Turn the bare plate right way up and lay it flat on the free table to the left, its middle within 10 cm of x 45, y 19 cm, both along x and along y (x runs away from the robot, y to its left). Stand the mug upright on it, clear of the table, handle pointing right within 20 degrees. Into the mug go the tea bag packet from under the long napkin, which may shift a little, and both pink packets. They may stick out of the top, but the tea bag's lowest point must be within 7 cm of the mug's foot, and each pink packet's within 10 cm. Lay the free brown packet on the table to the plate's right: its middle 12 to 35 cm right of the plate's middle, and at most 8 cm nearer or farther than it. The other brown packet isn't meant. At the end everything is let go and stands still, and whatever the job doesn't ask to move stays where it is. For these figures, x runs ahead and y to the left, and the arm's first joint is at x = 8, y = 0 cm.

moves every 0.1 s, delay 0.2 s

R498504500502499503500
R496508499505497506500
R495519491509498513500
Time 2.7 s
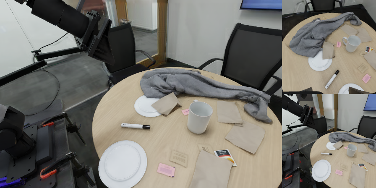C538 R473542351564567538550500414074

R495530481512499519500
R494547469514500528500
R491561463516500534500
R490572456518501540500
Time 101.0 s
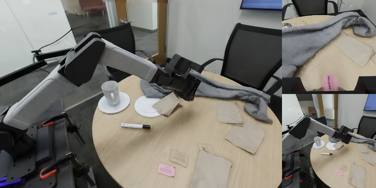C538 R549605374571560537547498412031

R393477507483500527500
R389486502481500529500
R389489498480501530500
R392485496480501529500
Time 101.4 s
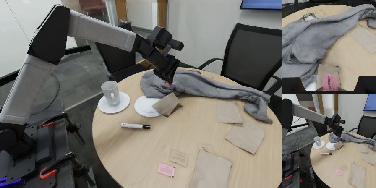C538 R523590384556575534554498416031

R394485496480501528500
R398483498480501527500
R401478503482501524500
R402475506483501523500
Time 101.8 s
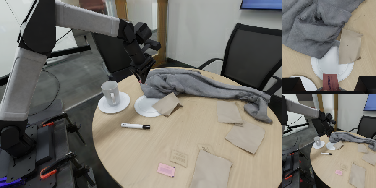C538 R491590389530593521558499419031

R405484508484500521500
R408494509484499521500
R429504506486499517500
R449509504489499512500
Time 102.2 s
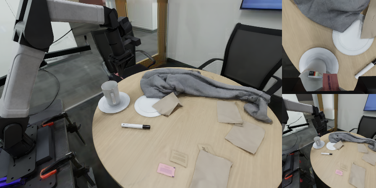C538 R464583397512599510562501422031

R473505497493501507500
R490499494496503503500
R498495494498503501500
R499495495498503501500
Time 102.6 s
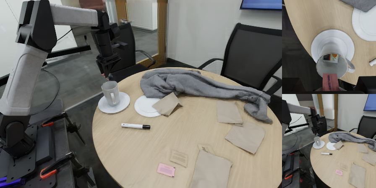C538 R448586401500600501566501425031

R499496495498502501500
R500497495
R499499495
R500499496
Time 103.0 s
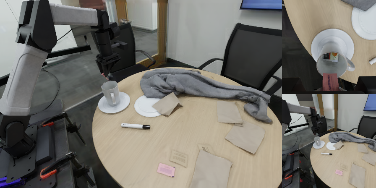C538 R447585401499600501565501424031

R501500498
R501500499
hold
hold
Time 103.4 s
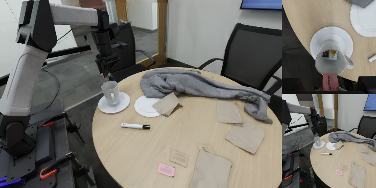C538 R447585400498600499564500424031

hold
R502505503
R504509505
R505521507
R506531507501500499500
R505538506
R503542503
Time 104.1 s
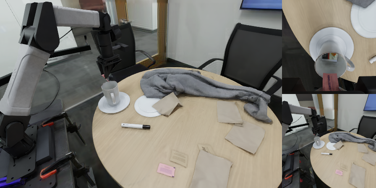C538 R448588401498600498564500423031

R502542502
R502541502500500499500
R502532500500500500500
R501524498499500500500
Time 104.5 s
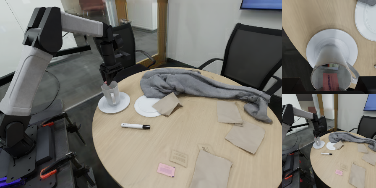C538 R448599401498600498564500423031

R500514497
R500508498
R500506498
R499506498
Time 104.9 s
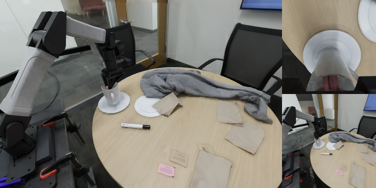C538 R448605401497600497564499423031

R499506497
R499506497
R499505497
R500503498
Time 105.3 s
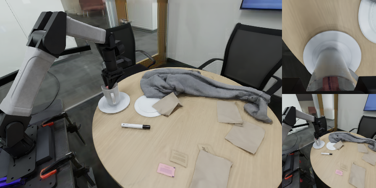C538 R448606401497600497564500423031

hold
hold
hold
hold
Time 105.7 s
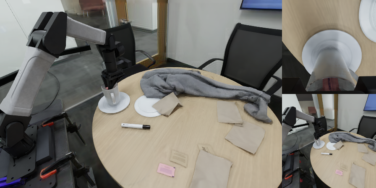C538 R448607400497600497564499423031

R500499500500500500514
R500498500500500500507
R498492497499500501500
R496485495497500502495
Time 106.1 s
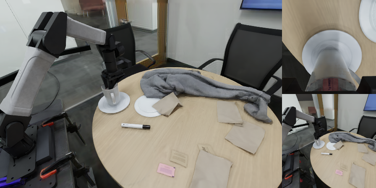C538 R448607400497600497564499423040

R498467497499500501500
R501449502
R506442509505500497500
R508439512509500494500
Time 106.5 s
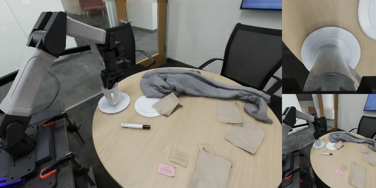C538 R447604399496600494564498423037

R512444503511502490500
R517444497512505486500
R531453479512512480500
R545465466512518474500
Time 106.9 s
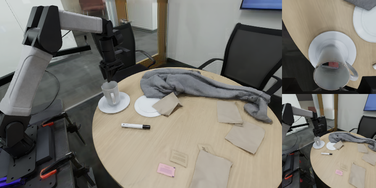C538 R449592401500600500564500423037

R555477449511523471500
R563482442511526468500
R564488443511525467500
R563490447511524466500
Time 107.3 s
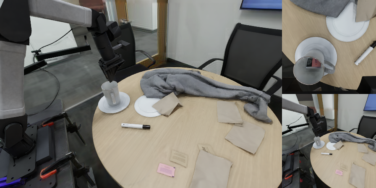C538 R458585385520598504549494413037

R559495453511521468500
R556498456511520469500
R553502459510518472500
R551503461508517473500
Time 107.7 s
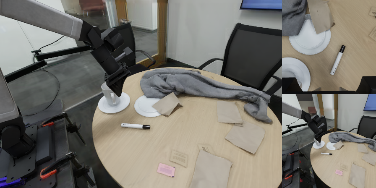C538 R472589362544590499523488403037

R550503464507515474500
R548502464506514474500
R547499464506513474500
R546498464506513474500
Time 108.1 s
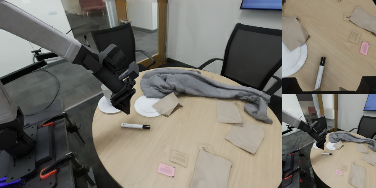C538 R482597345559581492501489401037

R544499464505512476500
R543502464504511477500
R541505464503510479500
R540505464503509479500
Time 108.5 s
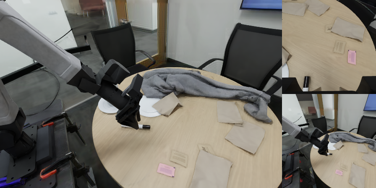C538 R492602330571569484483494402037

R538510463502507482500
R537515462501506485500
R532520466500502490500
R528522472500499494500
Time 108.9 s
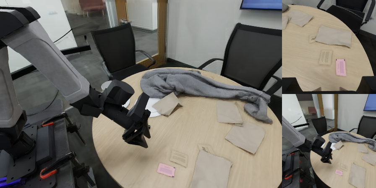C538 R499610316576560475470498405037

R525512483500498495500
R525503490501498495500
R522493499501497494500
R518491502501497495500
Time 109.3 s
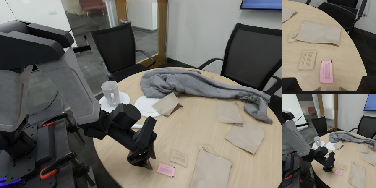C538 R502622304574561470465497407037

R514491504500497496500
R512492504500497497500
R511493503500497497500
R511492503500497497500
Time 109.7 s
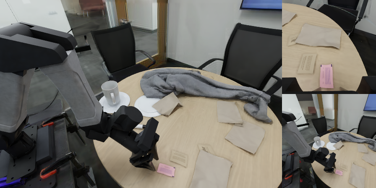C538 R504622303575559471465499406037

R510493503500498497500
R507495502
R503497501
hold
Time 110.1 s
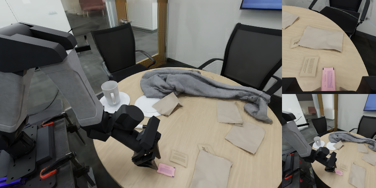C538 R506621304577558472467499406037

hold
hold
R502502500500501500523
R505505499500501499523
R509512499500502499511
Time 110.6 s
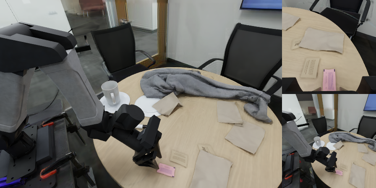C538 R507620304577557473467499406043

R512519499
R509521498
R505519498
R502514498
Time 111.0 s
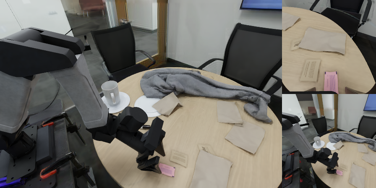C538 R510624304578557473467500406060

R501512498
R501510498
R501510498
R500508498500503500500
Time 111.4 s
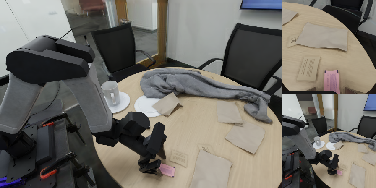C538 R510629304577557473467499406060

R500507498
R499506498
R497506498
R496506498
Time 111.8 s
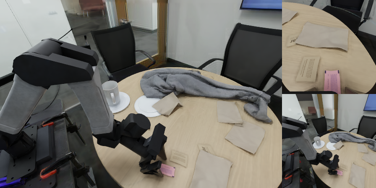C538 R511630304578556473467500406060

R496506498
R496506498
R496506498
R496506499
R496506499
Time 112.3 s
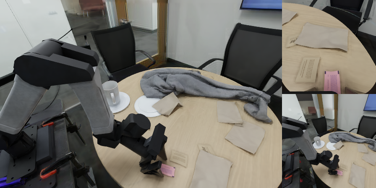C538 R511630304578556472467500406060

R496506499
R496506499
R496505499
R496506500
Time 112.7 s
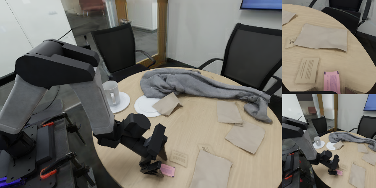C538 R512630304578555471465500406060

R496505500500500503495
R496505500500500503495
R496505500500499503495
R495505501500499503495
R495505500500499503495
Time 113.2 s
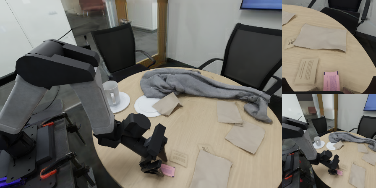C538 R512630304578555470464500407053

R495505501500499503495
R495505501500499503495
R495505501500499503495
R495505500500499503495
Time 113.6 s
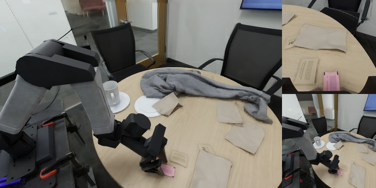C538 R512630304578555470464500407042

R495505500500499503495
R495505500500499502495
R495505500500500502495
R495505500500500502495
